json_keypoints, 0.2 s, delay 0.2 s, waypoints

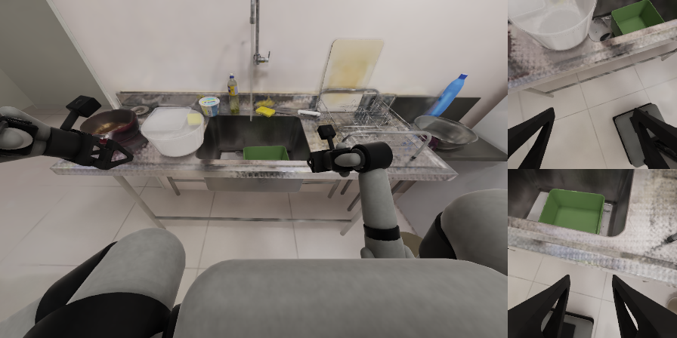R 518 -166 110, 69 15 -71, 21 -98 0, 49. L 408 419 240, 60 -23 -76, -35 -94 0, 89. Base. Camera 67 57 533, 70 0 -72, 0 -100 0
{"right": {"points": [434.3, -183.9, 194.8, 510.3, -132.5, 110.1, 524.7, -199.8, 110.2]}, "left": {"points": [336.0, 445.9, 331.3, 389.5, 367.4, 239.9, 427.5, 469.6, 239.5]}, "base": [0.0, 0.0, 0.000]}

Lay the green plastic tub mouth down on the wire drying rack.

{"right": {"points": [435.4, -184.0, 194.8, 511.1, -132.1, 110.0, 525.7, -200.6, 110.1]}, "left": {"points": [335.8, 445.3, 331.7, 389.8, 366.9, 240.6, 427.5, 469.2, 240.1]}, "base": [18.9, 4.3, -0.001]}
